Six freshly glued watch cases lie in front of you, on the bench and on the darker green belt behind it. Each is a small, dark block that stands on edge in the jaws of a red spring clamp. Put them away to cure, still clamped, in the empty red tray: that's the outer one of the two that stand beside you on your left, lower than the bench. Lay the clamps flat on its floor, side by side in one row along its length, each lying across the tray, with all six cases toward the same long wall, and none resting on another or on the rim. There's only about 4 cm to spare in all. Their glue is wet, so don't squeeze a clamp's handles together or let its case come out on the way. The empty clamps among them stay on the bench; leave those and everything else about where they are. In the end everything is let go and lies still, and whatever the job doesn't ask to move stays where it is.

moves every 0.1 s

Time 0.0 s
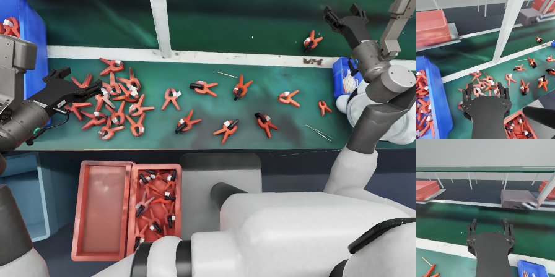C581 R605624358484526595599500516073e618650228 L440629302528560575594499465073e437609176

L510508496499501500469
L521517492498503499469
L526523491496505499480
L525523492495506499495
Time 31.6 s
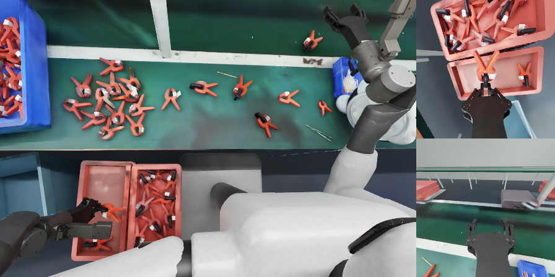C581 R605624358484526595599500516073e618650228 L425700212520598509481513403011e427557199

L483511473498492513491
L483511473498492514491
L485512472497492515491
L487512474498493514491e495510511
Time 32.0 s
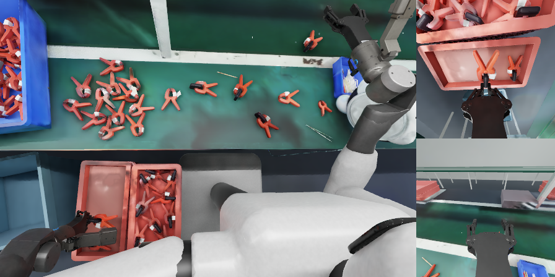C581 R605624358484526595599500516073e618650228 L417704201497600507490507401011e427558199

L495508483499497507491e496508511
L497507484498498507491
L492507486499497510491
L496507486499497508491
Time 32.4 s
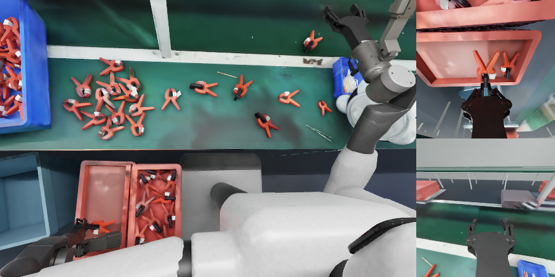C581 R605624358484526595599500516073e618650228 L413707195485599505493504400011e425561202

L497506489499498506491
L499506492499499506491
L499505495499499506491
L500505496500499505491
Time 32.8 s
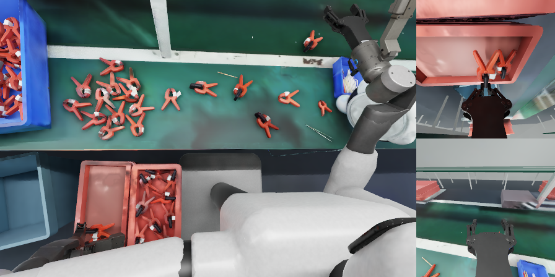C581 R605624358484526595599500516073e618650228 L411709190473596502496501400011e424566203

L500504497500499504491
L500504497499499503491
L500504498500499504491
L499504498500499504491
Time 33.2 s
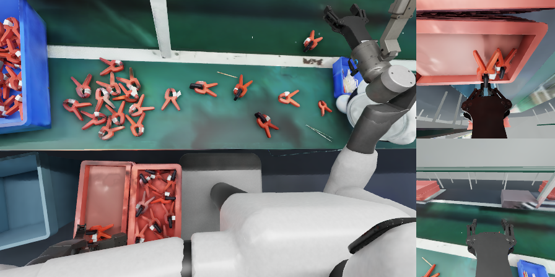C581 R605624358484526595599500516073e618650228 L410710188467594501497500400011e423569204

L501504498500499502491
L501502501
hold
hold
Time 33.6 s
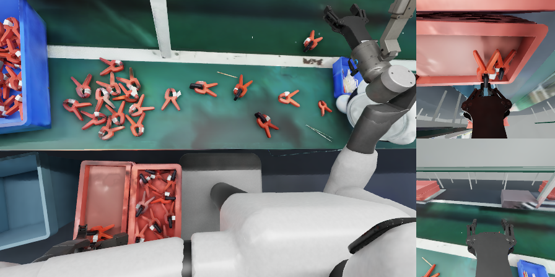C581 R605624358484526595599500516073e618650228 L410711188466594501498500400011e423571205

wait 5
L500507501
L500512501500501500491
L500512501
L499510500
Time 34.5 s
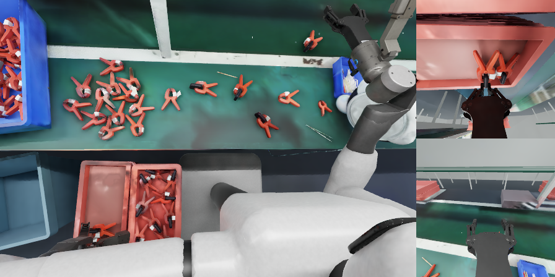C581 R605624358484526595599500516073e618650228 L411715189466594501497500400011e422574206

L499508500
L499506500
L499505499
L499505499
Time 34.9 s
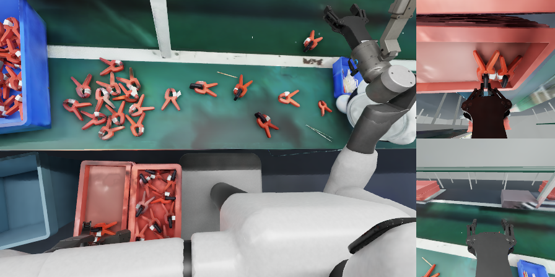C581 R605624358484526595599500516073e618650228 L411718189466594501497500400011e422577207

L499504499
L499504499
L499504499
L499502499
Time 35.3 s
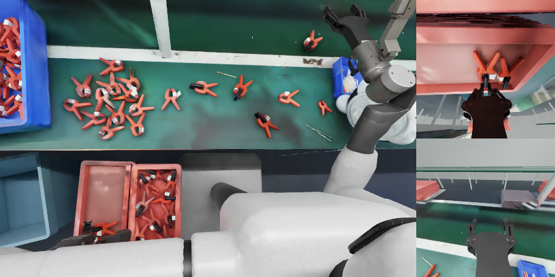C581 R605624358484526595599500516073e618650228 L411719189466594501497500400011e422579207

hold
L500501499500501500517
L500501499500501500517
L500500499499500500513
